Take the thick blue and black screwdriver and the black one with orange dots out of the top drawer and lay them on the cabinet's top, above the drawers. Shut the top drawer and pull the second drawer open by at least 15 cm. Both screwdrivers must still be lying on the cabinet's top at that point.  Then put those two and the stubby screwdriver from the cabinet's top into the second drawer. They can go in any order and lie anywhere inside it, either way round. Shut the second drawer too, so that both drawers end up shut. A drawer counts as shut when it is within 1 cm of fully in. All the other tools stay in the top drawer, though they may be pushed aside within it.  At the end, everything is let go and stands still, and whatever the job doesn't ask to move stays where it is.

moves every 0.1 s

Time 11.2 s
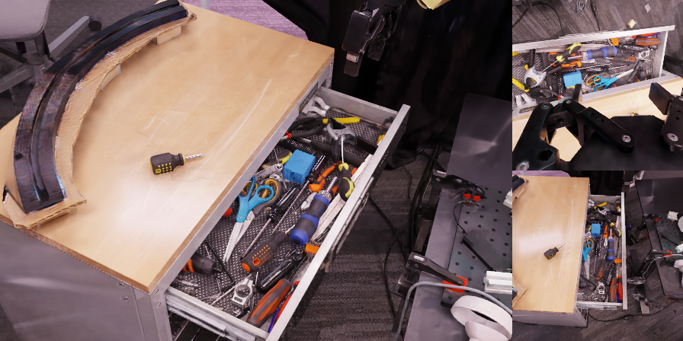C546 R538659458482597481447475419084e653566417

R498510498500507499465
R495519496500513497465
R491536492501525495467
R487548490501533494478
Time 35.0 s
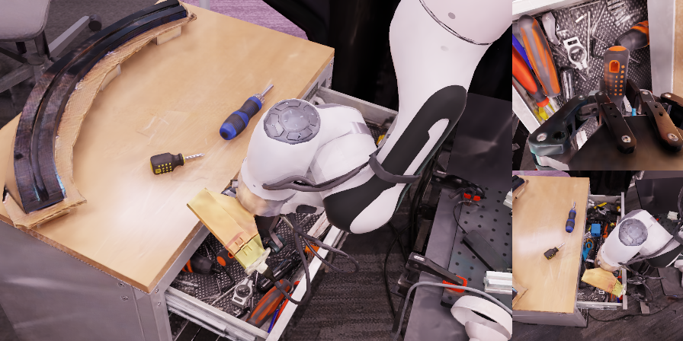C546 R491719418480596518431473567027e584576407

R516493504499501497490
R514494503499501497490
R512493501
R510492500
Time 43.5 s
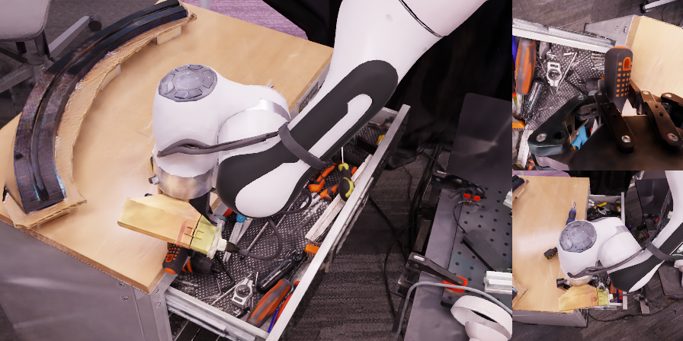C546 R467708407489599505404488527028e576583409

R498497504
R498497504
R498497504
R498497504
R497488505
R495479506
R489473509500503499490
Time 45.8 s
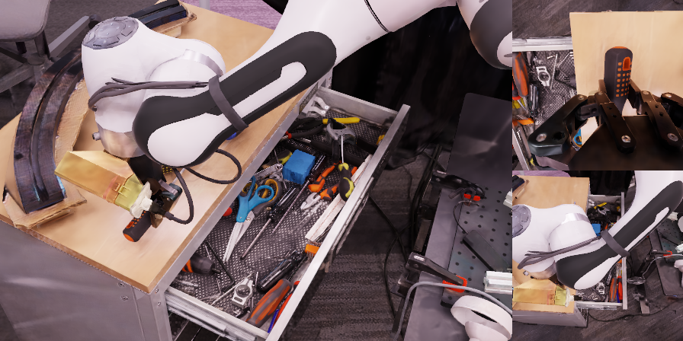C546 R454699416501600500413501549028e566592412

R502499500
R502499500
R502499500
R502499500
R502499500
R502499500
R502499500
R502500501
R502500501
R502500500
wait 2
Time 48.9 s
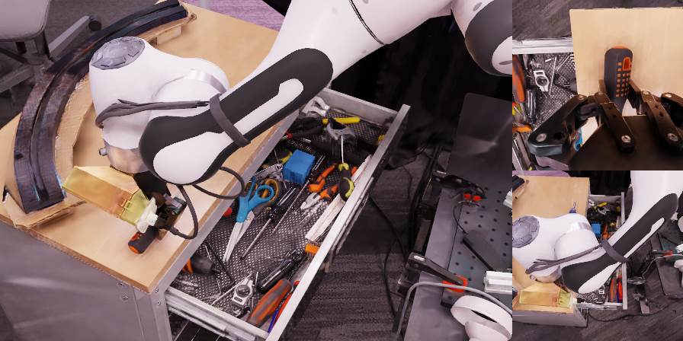C546 R455706415501600500413501550028e565594412

R497500501
hold
hold
hold
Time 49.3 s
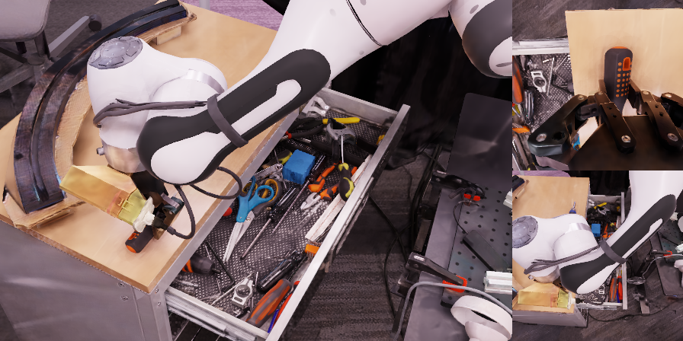C546 R454706415501600500413501550028e564594412

hold
hold
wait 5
R502500499500500499516
R502500499500500499516
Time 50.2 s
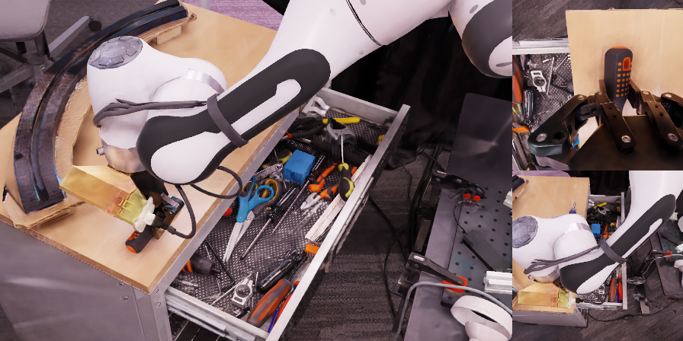C546 R454706415501600500413501549031e564594412

R502500499500500499516
R501500500500500499509
R501484500
R501469500
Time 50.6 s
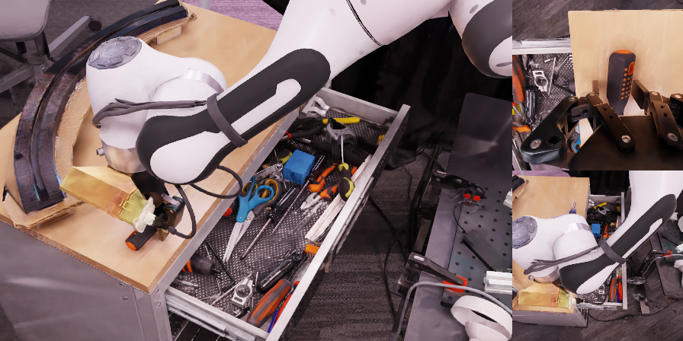C546 R454706415502600500413502549044e565593412

R518459496502492500500
R536453492504483500500
R563467487507472499500
R586483482508464499500
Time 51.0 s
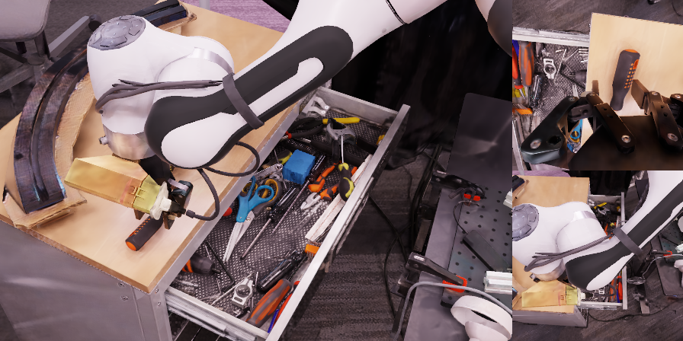C546 R460696411502600503406501533044e571587412

R601497478509459499500
R606505478509456500500
R608507478508455501500
R607506479507455501500
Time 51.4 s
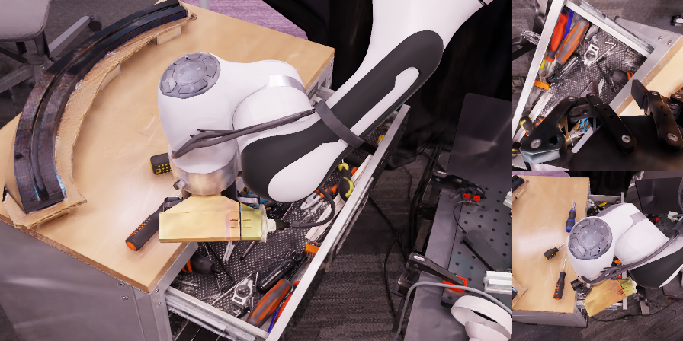C546 R485698402503599513400504491044e586575411

R605505480507454502500
R603505481506454502500
R593512483506454502500
R583519485505454502500
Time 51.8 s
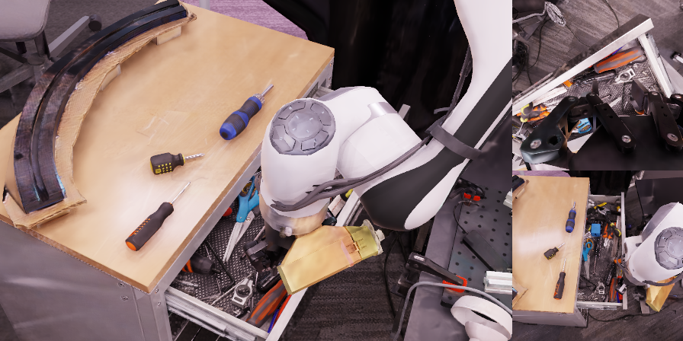C546 R511702395497598522414509449044e600567414

R566539490506457503500
R552557494507461503500
R531570498506468503500
R515578500505474503500
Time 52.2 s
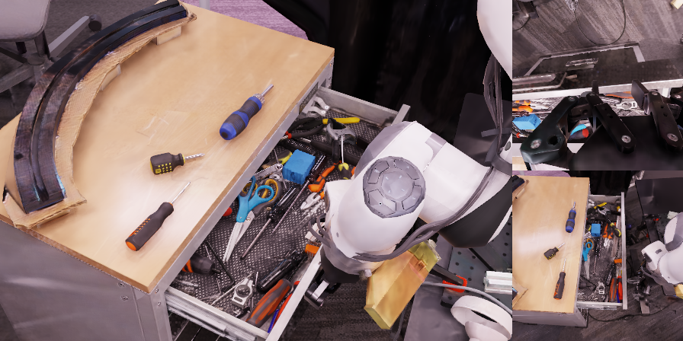C546 R525716393486595527439514422044e601567412

R503569499503482503500
R498559499502487502500
R496537496501492502500
R496520492500495502500
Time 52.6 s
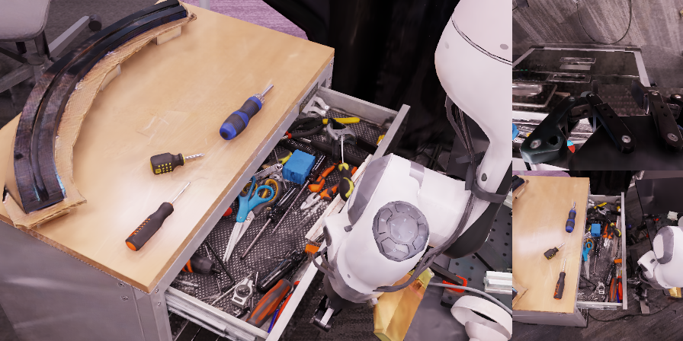C546 R525733395483594530450518415044e589574404

R498507491499497502500
R500501491498498502500
R502499493497498502500
R504500494497499502500
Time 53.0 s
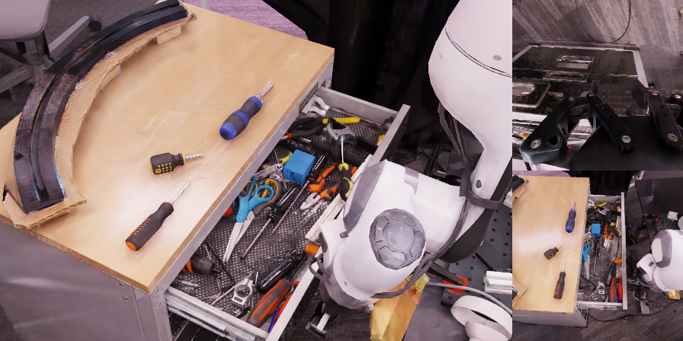C546 R523734394481594529451517415044e588576403

R505500495
R506501497
R506501499
R504500500
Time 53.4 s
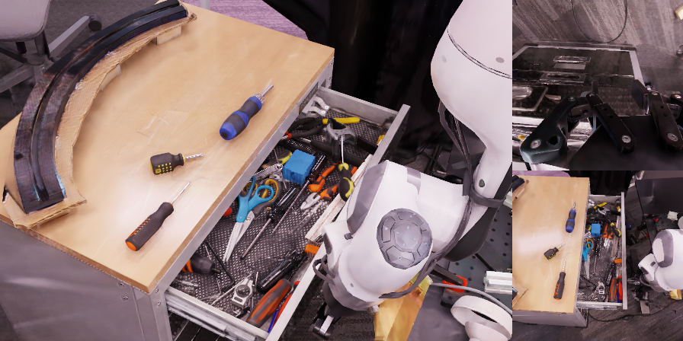C546 R524734393480594528451515414044e588576402

R502499501
hold
hold
hold
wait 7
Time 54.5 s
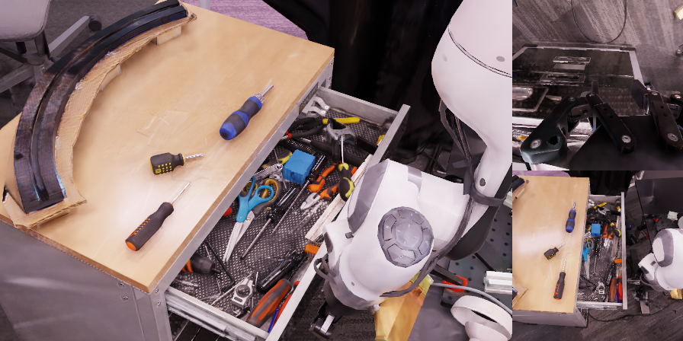C546 R524734393480594527451515414044e588576403

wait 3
R494500504
R488500507
R482501509
R477501510
R474501510
